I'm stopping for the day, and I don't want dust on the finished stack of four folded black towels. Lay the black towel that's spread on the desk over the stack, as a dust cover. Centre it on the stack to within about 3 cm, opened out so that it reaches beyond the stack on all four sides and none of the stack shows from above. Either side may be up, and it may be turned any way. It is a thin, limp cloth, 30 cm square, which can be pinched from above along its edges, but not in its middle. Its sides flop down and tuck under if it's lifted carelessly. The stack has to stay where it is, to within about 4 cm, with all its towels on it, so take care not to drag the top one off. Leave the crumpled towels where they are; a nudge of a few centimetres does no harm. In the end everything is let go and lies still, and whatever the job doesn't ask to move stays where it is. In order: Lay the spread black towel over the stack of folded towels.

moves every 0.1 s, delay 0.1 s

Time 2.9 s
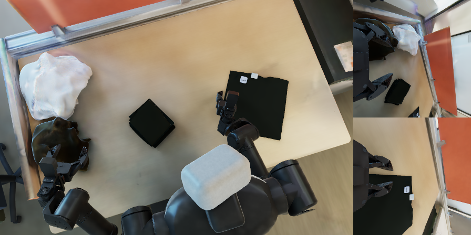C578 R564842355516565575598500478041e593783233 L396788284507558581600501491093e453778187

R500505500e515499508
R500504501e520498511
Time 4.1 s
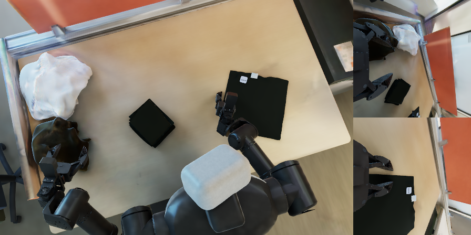C578 R564846356516564575597501478041e604781240 L396788284507558581600501491093e453778187

R500500500500500500500
hold
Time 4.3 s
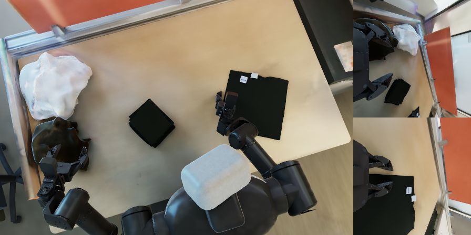C578 R564846356516564575598501478041e605781241 L396788284507558581600501491093e453778187

R500502499
R500502498500500500460
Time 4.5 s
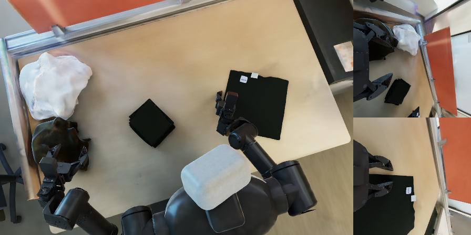C578 R564846356517564575597501478041e605781241 L396788284507558581600501491093e453778187

R500502498500500500460
R499503498499500500470
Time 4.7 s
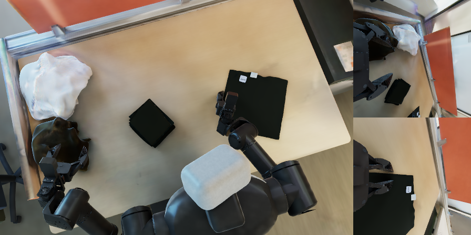C578 R564845356516563576597502478012e605781241 L396788284507558581600501491093e453778187

R500504497499500500489
R501503498499500500492
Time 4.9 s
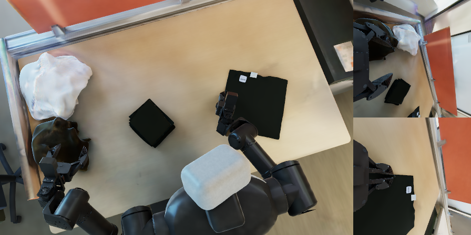C578 R564845356516563576597501478009e605781241 L396788284507558581600501491093e453778187

R501503499499500500492e508498507
R495492500499497500492e514496509
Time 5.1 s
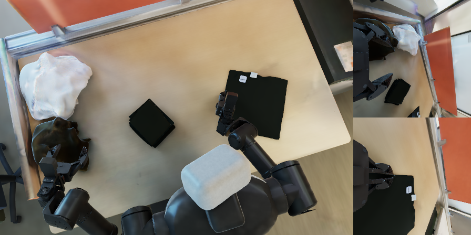C578 R563846356516564575597502477009e606781242 L396788284507558581600501491093e453778187

R489481501500493500492
R479465503501489502492
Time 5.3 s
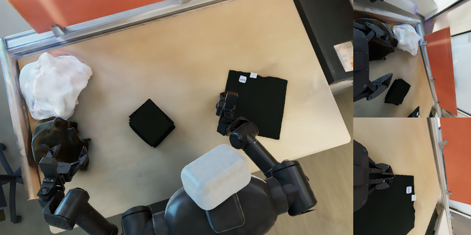C578 R562844355513565575598501482009e609780243 L396788284507558581600501491093e453778187

R475453506502486502492
R472447507503485502492
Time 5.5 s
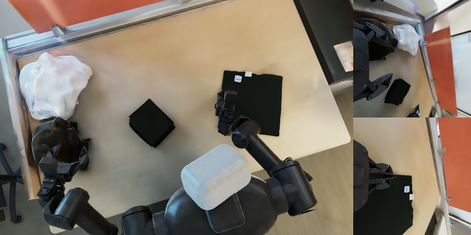C578 R556836354504566575600502492009e612778245 L396788284507558581600501491093e453778187

R470445508503485503492
R467445506502485503492e503497516
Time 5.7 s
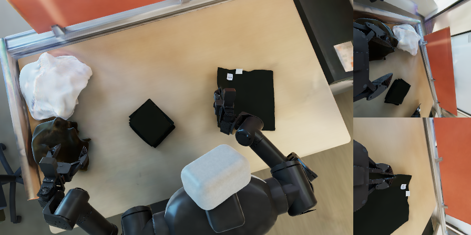C578 R550827354495566575600504503009e615777248 L396788284507558581600501491093e453778187

R466445506503485503492e498499518
R468452505503488504492
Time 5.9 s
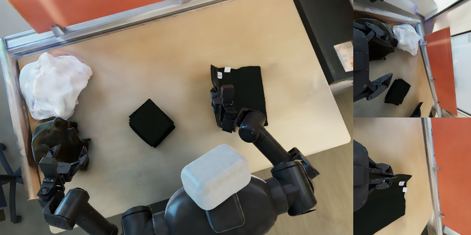C578 R543818354485566574599506515009e615777252 L396788284507558581600501491093e453778187

R472460504502490503492
R486475505502494501492
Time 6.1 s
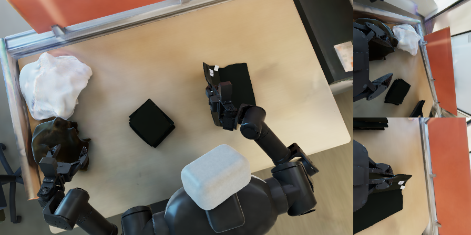C578 R537811354478566572597508523009e615776255 L396788284507558581600501491093e453778187

R496486506503499501492
R501495504
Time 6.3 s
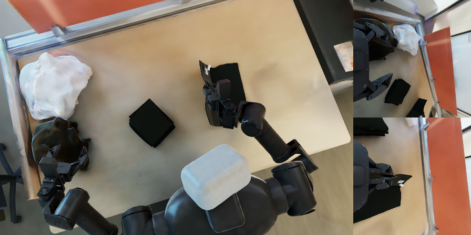C578 R536809355477565573597508524009e614776256 L396788284507558581600501491093e453778187

R500496502
R499495502
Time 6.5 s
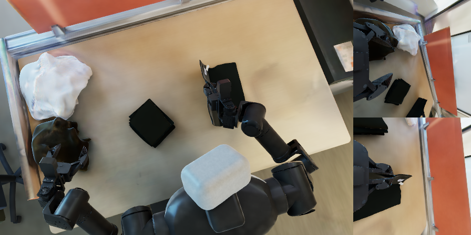C578 R536809355477564573597508524009e614776256 L396788284507558581600501491093e453778187

R499495502
R500496502
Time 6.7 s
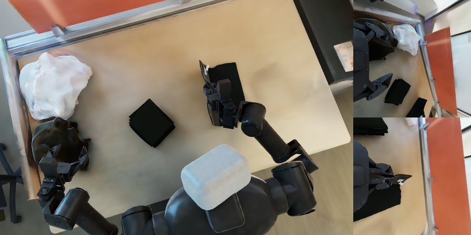C578 R536808355477564573597508524009e614776256 L396788284507558581600501491093e453778187

R500497502
R500498501
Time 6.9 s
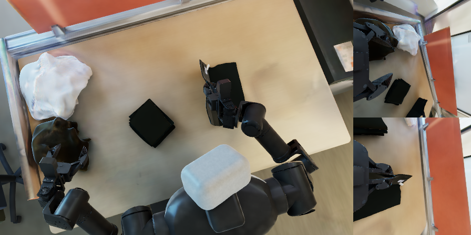C578 R536808355477564573597508524009e614776256 L396788284507558581600501491093e453778187

hold
hold
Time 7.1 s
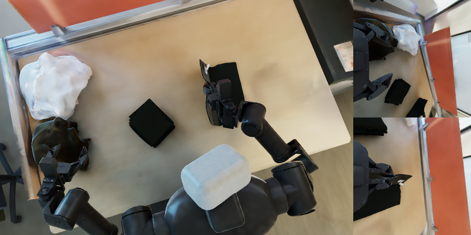C578 R536808355477564573597508524009e614776257 L396788284507558581600501491093e453778187

hold
hold
R496497500500498500492
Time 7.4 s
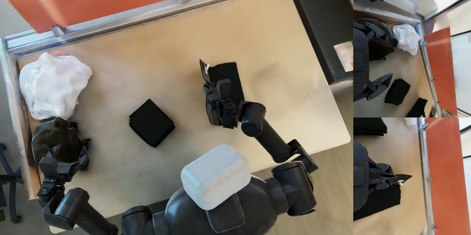C578 R536808355477564574597508524009e614776257 L396788284507558581600501491093e453778187

R492494499500497500492
R484488497499493500492
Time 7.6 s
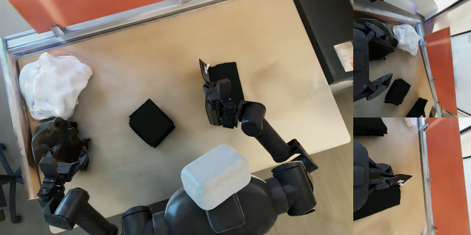C578 R534806356475564573596508525009e614776258 L396788284507558581600501491093e453778187

R477484496499491500492
R470478497500489501492
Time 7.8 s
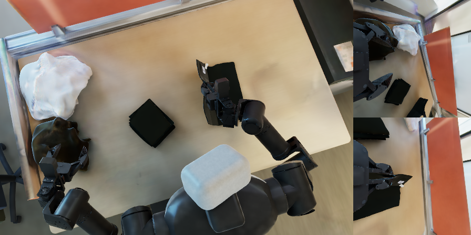C578 R530804355471564571595508531009e613775261 L396788284507558581600501491093e453778187

R463477494500487501492
R458479493500486501492
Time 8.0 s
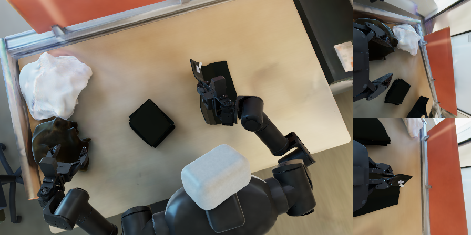C578 R523799353464564568591509540009e611775266 L396788284507558581600501491093e453778187

R456482492500486502492
R453488488499486502492e474500518
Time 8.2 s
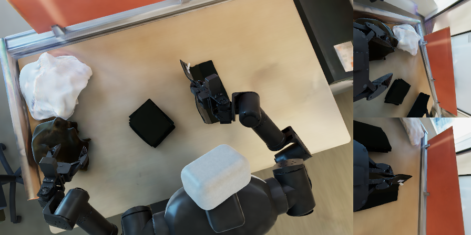C578 R514795352457564564587510549009e607774270 L396788284507558581600501491093e453778187

R452492485498485501492e472500517
R451495481498486502492
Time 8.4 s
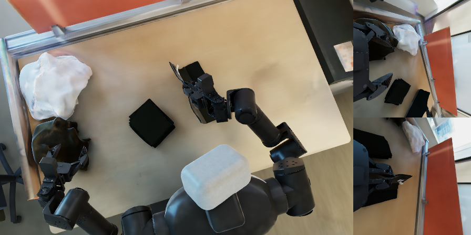C578 R504794348450564558581511558009e602774274 L396788284507558581600501491093e453778187

R453496480499487502492
R455501473499489501492
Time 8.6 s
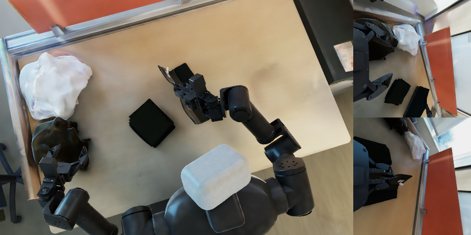C578 R495792345443564552575513565009e597774277 L396788284507558581600501491093e453778187

R458501470499491500492
R460501465499494500492
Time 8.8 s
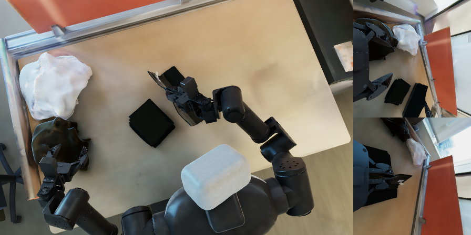C578 R486792339440564549571514569009e592774277 L396788284507558581600501491093e453778187

R463500465
R464500463498498502492e481503495
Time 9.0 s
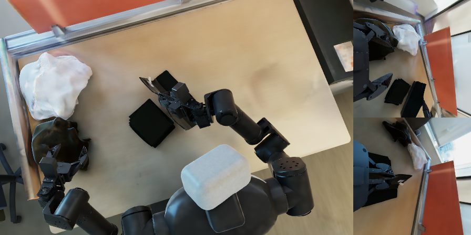C578 R479792333440563548570513570009e587775276 L396788284507558581600501491093e453778187

R465499463496499503492e484501497
R469500466497499502492
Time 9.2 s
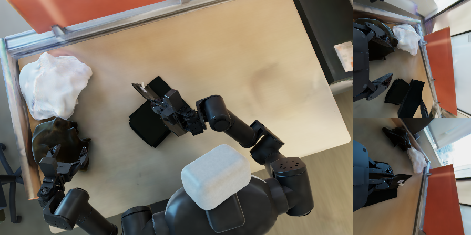C578 R472791326438563547570517570009e583776275 L396788284507558581600501491093e453778187

R468499465497498502492
R471504467496499502492
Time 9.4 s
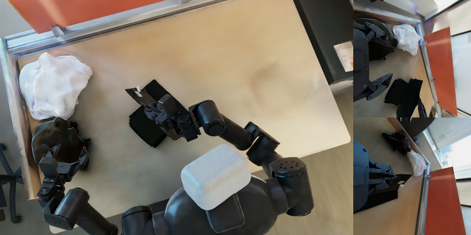C578 R466790320437563545569519570009e579776273 L396788284507558581600501491093e453778187

R472508469496499503492e491500497
R476516471497499502492e498499501
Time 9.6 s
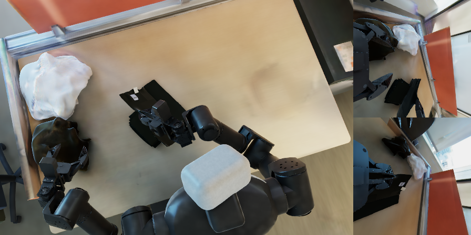C578 R460791314435562544568524569009e577777272 L396788284507558581600501491093e453778187

R479521474498499500492
R481525476498499501492
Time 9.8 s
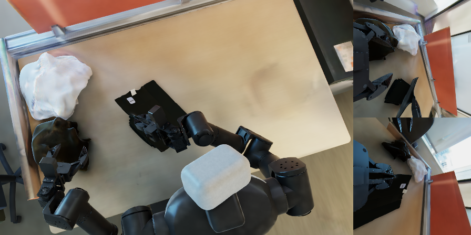C578 R456794309435562543568524569009e576777271 L396788284507558581600501491093e453778187

R481526476497499502492e499501497
R485531478497499500492e500500501
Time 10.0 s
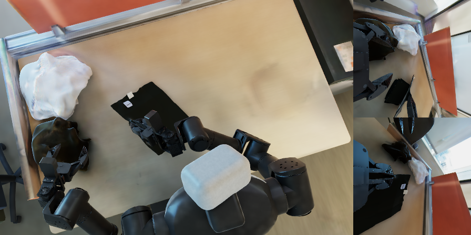C578 R451798305433561542568528568009e575777270 L396788284507558581600501491093e453778187

R486531481498498499492
R487530483499499500492
